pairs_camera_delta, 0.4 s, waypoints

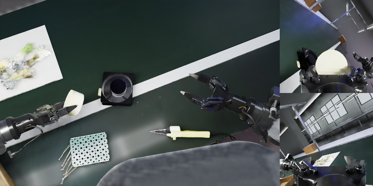R 138 -28 767, -90 -40 17, 40 -61 69, 88. L -211 35 829, 87 -37 34, 41 14 -90, 77. Camera 954, 0 -29 -96

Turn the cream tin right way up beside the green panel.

R: position x=-100 y=+4 z=+7 rotation rx=+0.6 ry=-17.5 rz=-2.8 | L: position x=+57 y=-49 z=-31 rotation rx=-9.4 ry=+19.4 rz=-15.8 grip=-39
